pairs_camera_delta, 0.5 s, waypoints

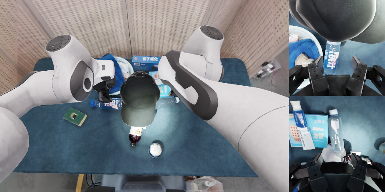R 118 -41 714, -21 42 88, 11 91 -40, 60. L -155 -14 691, 20 38 90, 11 91 -41, 60. Camera 865, 1 -40 -92

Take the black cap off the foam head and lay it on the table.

R: position x=-53 y=+14 z=+13 rotation rx=-0.2 ry=+0.5 rz=+0.4 grip=+1 | L: position x=+51 y=+4 z=+18 rotation rx=+0.1 ry=-0.2 rz=+0.2
